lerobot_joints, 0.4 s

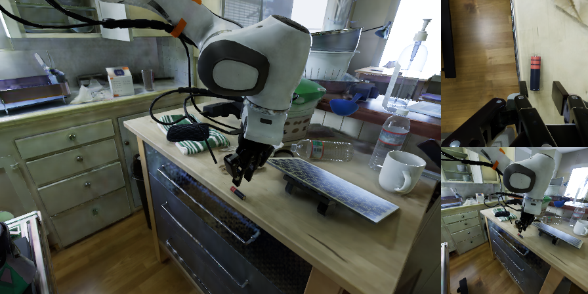R joints -3 12 -26 -116 19 120 53, 513 -223 64, 1 23 -97, 100 -6 0, 34. Camera 169 -529 389, 59 66 -46, 76 -65 2
{"j1.pos": -3.4, "j2.pos": 11.9, "j3.pos": -25.8, "j4.pos": -116.2, "j5.pos": 19.5, "j6.pos": 120.1, "j7.pos": 53.3, "grip.pos": 38}

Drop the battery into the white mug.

{"j1.pos": -2.7, "j2.pos": 13.9, "j3.pos": -24.7, "j4.pos": -118.7, "j5.pos": 20.9, "j6.pos": 125.0, "j7.pos": 53.5, "grip.pos": 39}
